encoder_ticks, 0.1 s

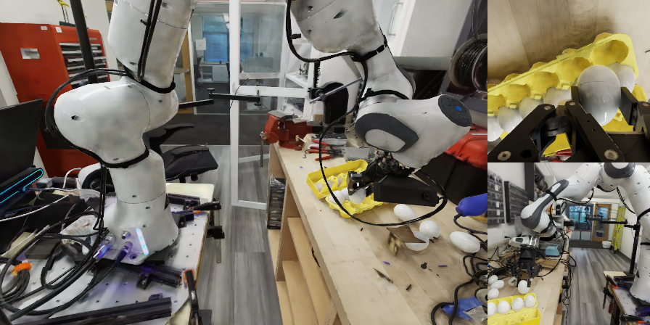R joints -23 29 24 -115 31 134 -111, 586 99 89, -4 54 -84, -100 5 8, 44. Camera 220 -484 467, 3 90 -44, 100 -3 2
1790,2376,2315,742,2403,3573,785,44

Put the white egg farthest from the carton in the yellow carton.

1745,2434,2356,780,2467,3558,680,30
